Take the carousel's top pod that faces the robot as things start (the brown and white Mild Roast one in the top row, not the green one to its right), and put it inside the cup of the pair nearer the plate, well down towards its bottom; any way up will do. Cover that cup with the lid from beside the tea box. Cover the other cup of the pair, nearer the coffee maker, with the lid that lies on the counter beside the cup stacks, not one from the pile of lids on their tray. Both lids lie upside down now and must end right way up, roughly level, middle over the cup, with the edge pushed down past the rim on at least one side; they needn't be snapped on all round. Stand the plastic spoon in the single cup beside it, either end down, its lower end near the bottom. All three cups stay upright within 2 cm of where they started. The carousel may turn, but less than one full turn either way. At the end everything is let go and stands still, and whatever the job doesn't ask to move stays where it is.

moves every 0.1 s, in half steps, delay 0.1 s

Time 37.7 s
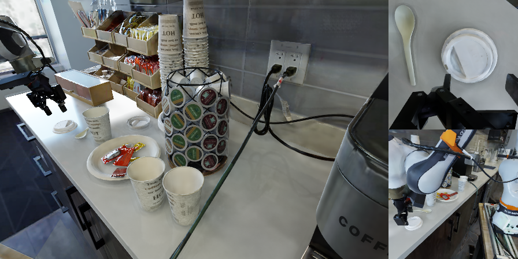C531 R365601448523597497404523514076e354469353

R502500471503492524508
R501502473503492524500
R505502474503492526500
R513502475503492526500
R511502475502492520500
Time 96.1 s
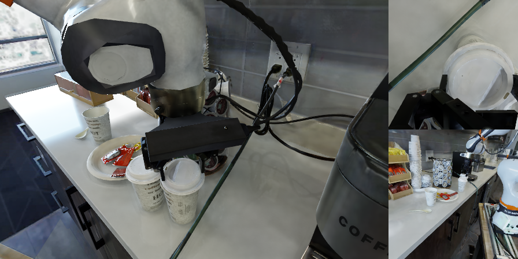C531 R494582337499599513403502476079e395464289

R408462501484502501490
R399482495478500505490
R403502488479502506490
R428512487483502508490
R438510486487502507490
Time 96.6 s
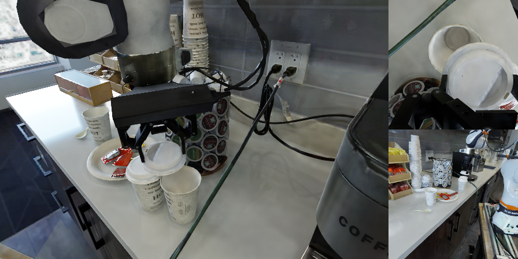C531 R484574340502600508403504476079e383459292

R444506487491502506490
R445502491493502508490
R446500495495502507490
R446500495495502507490
R448500495495502507490
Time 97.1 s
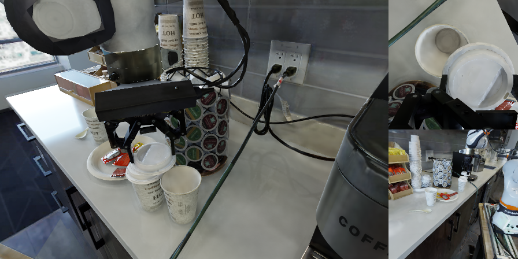C531 R479574340503600502403504476079e379458291

R448500495496502509490
R448500495496500509490
R453502491498500509490
R457504491498500509490
R463504489498502509490
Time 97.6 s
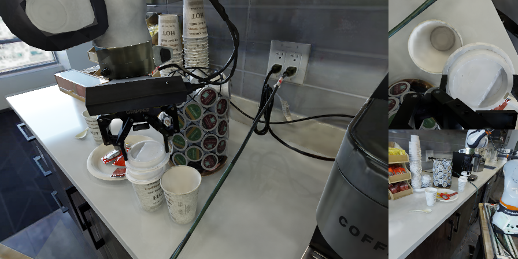C531 R476573341503600501403504476079e377458289

R465504489498502509490
R465506489497502507490
R465506489497502507490
R472506492497500507490
R480502494
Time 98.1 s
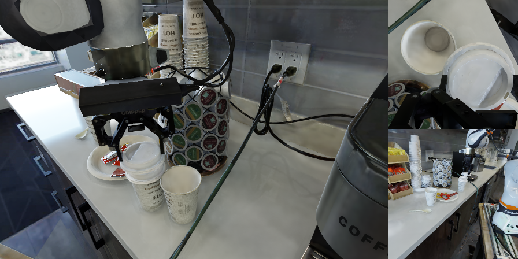C531 R473573340501600500403502477079e376458288

R491500498
hold
hold
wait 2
Re492490530
Re481484557
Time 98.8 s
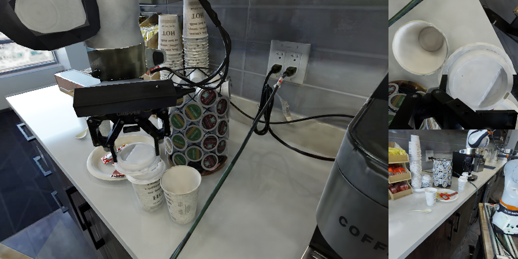C531 R471573339500600500403500477079e375458288

Re475478585
R506510499e476478607
R510516498
R512520499
R509516502
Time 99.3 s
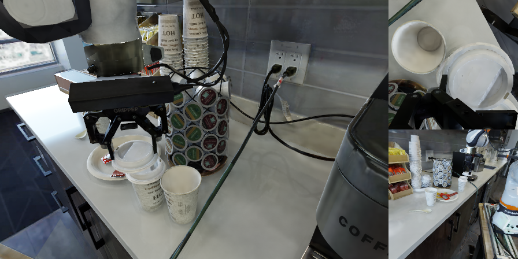C531 R471573339499600499403499477079e371456298

R505500505
R503488505
R501484506
R499486504
R497488505
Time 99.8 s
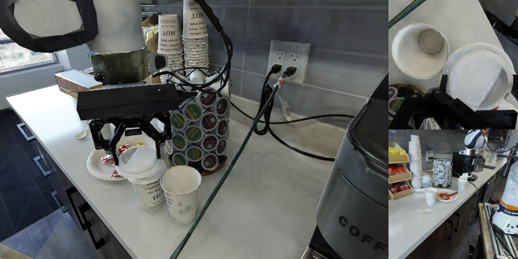C531 R472575339500600499403499477079e372455302

R495492503
R494494501
R494498499
R494502499
R491504498
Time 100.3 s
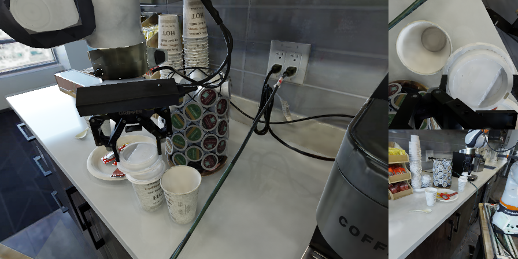C531 R472573340501600500403501477079e371455301

R491504498
R491504498
R493504497
R496502499
hold
hold
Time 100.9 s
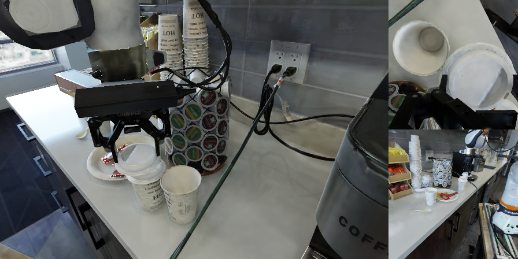C531 R472573339500600500403500477079e372455301

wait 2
R528506498502500502490
R554512497503500505490
R582518493504500509490
R598522490500500508490
R590522491495500507490
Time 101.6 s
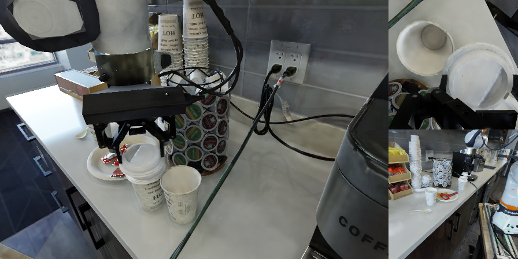C531 R475574339497600506403498477079e374456304

R583526495491498504490
R573528499491498504490
R561524497492498502490
R556522494492498502490
R550520494494498501490
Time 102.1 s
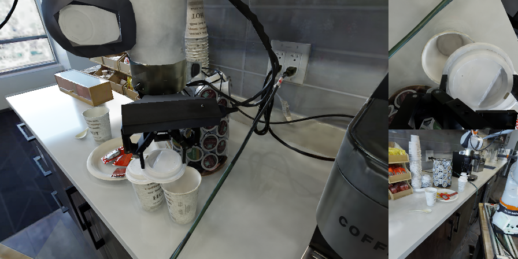C531 R485577339494600506403495478079e383458316

R545518492494498499490
R539516492
R533518493
R529520494
R529522494
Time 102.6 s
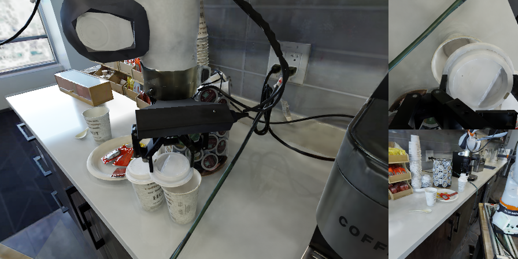C531 R489580338493600505403495477079e387460321

R529524494
R529520494
R528514496
R528510496
R528508498
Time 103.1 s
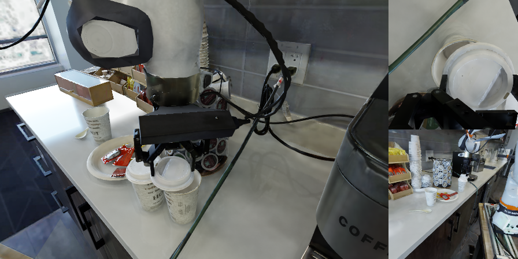C531 R489582338492600504403494477079e389461323

R526508499
R526508499
R522508497
R518508498
R512506499
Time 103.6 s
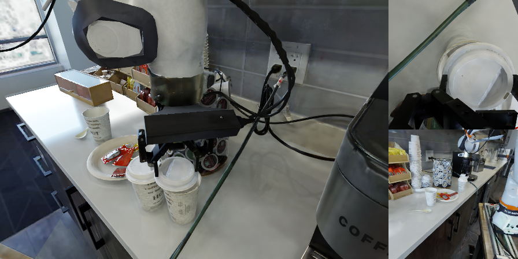C531 R491582338493600503403494477079e390461325

R506502501
hold
hold
R496496501
R496498501
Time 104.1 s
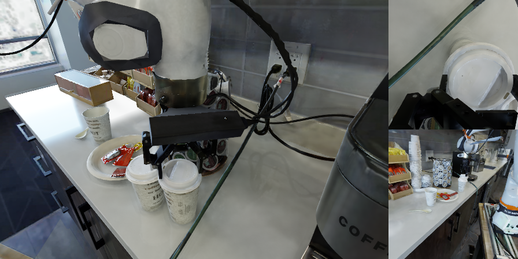C531 R493583338494600502403495477079e391462326

R496498501
R496498503
R495498503
R495498503
R496498503
R496498501
R496498501
R496498499
R496500499
R494502499
R494502499
R496502501
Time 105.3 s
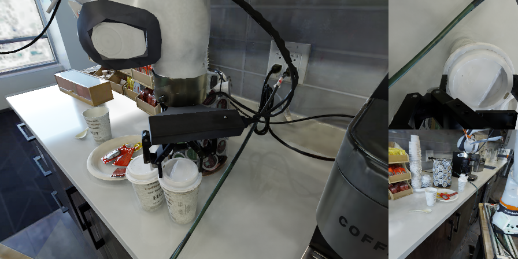C531 R493583338494600503403495477079e391462326

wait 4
R502502500
R504502499
R506504501
R508504500
R508504500
R508504500
R508504498
R508504498
R508504498
R508504498
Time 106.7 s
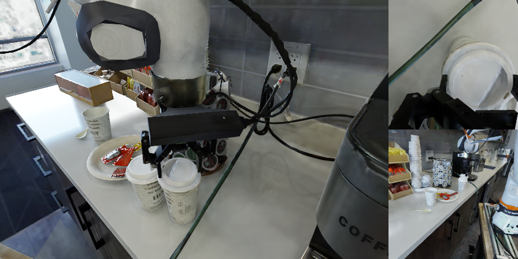C531 R492583338494600503403495477079e391462326

R506504499
R506504501
R506502501
R506500501
R504500499
